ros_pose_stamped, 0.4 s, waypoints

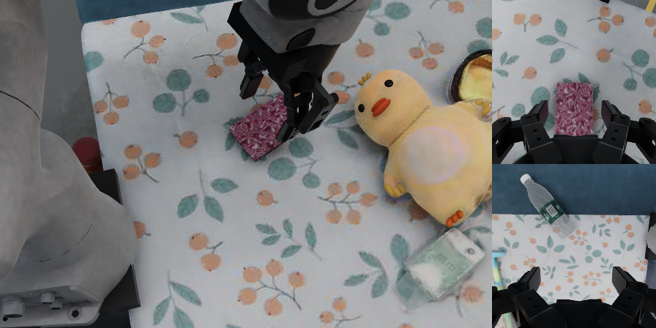R 328 -260 316, 1 0 -100, -100 2 -1, 85. L 259 350 54, -35 -15 -92, -38 92 -1, 65. Camera 153 -8 769, 8 38 -92, 97 -23 -1
right_pose: {position: {x: 0.3275, y: -0.2596, z: 0.3164}, orientation: {x: -0.701, y: 0.713, z: -0.003, w: 0.005}}
right_gripper: {position: 0.0849}
left_pose: {position: {x: 0.2590, y: 0.3505, z: 0.0540}, orientation: {x: 0.192, y: -0.962, z: 0.041, w: 0.192}}
left_gripper: {position: 0.0647}

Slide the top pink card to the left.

left_pose: {position: {x: 0.2589, y: 0.3497, z: 0.0151}, orientation: {x: 0.191, y: -0.962, z: 0.040, w: 0.193}}
left_gripper: {position: 0.0650}
